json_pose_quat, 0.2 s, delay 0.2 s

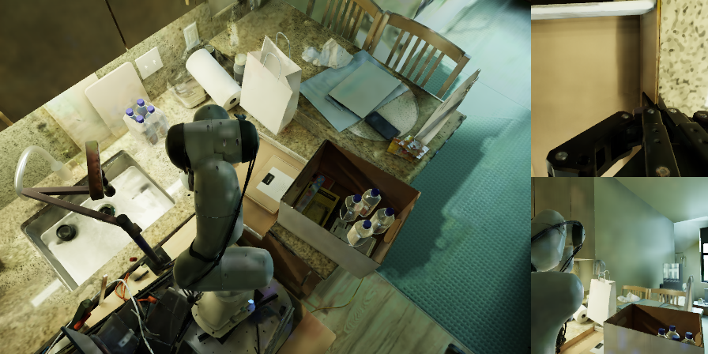R 276 391 164, 0 -1 -100, -5 100 -1, 3. Camera -88 -205 1489, 35 30 -89, 66 -75 1
{"arm": {"position": [0.276, 0.391, 0.164], "rotation": [0.001, -0.027, 1.000, -0.004], "gripper": 0.003}}

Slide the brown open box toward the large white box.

{"arm": {"position": [0.276, 0.391, 0.166], "rotation": [0.003, -0.025, 1.000, -0.001], "gripper": 0.000}}
